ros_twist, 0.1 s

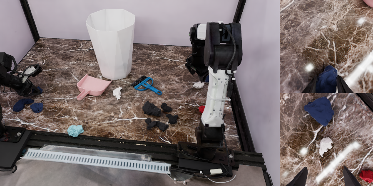R 372 -387 80, 11 -14 -98, -77 -64 0, 61. L 253 359 20, 45 -40 -79, -66 -75 1, 32. Camera -486 -221 767, 72 9 -69, 12 -99 0

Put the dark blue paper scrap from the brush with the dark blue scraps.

right_twist: {linear: {x: 0.016, y: -0.025, z: -0.103}, angular: {x: 0.00, y: 0.06, z: -0.01}}
right_gripper: {position: 0.061}
left_twist: {linear: {x: 0.003, y: 0.000, z: 0.094}, angular: {x: 0.00, y: 0.00, z: 0.00}}
left_gripper: {position: 0.044}
